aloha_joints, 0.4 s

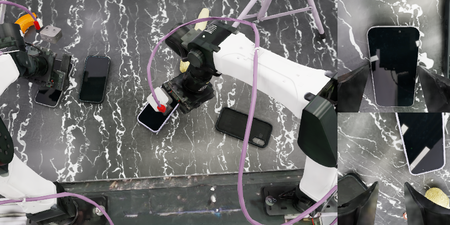R joints 42 114 92 -65 -22 -82, 264 -28 84, -22 30 -93, 82 57 -1, 39. L joints 13 106 63 -23 15 30, 382 364 17, 44 -17 -88, -35 -94 0, 79. Camera -5 35 798, 32 -1 -95, -5 -100 -1
[0.220, 1.848, 1.104, -0.405, 0.258, 0.519, 0.87, 0.736, 1.981, 1.605, -1.141, -0.391, -1.429, 0.43]

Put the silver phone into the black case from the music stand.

[0.191, 1.776, 1.126, -0.501, 0.274, 0.526, 0.34, 0.602, 1.798, 1.379, -1.048, -0.358, -1.277, 0.89]
